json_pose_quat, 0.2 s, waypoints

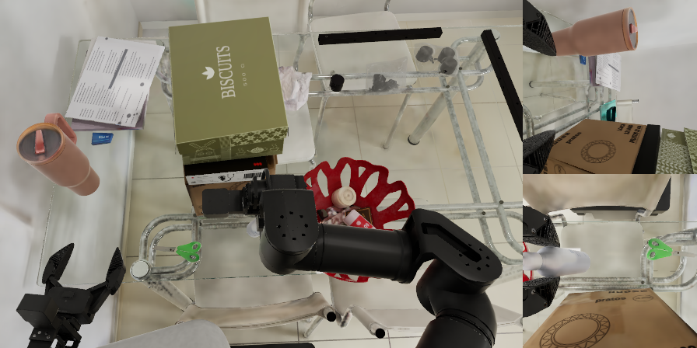R 408 -119 173, 9 9 -99, 100 1 9, 36. L 372 236 204, 95 -13 -29, -13 -99 0, 92. Camera 144 -103 1053, 40 -2 -92, -4 -100 0
{"right": {"position": [0.408, -0.119, 0.173], "rotation": [0.000, 0.700, 0.711, 0.065], "gripper": 0.036}, "left": {"position": [0.372, 0.236, 0.204], "rotation": [0.041, 0.802, -0.053, 0.593], "gripper": 0.092}}

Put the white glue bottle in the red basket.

{"right": {"position": [0.416, -0.156, 0.209], "rotation": [-0.029, 0.743, 0.660, 0.110], "gripper": 0.021}}
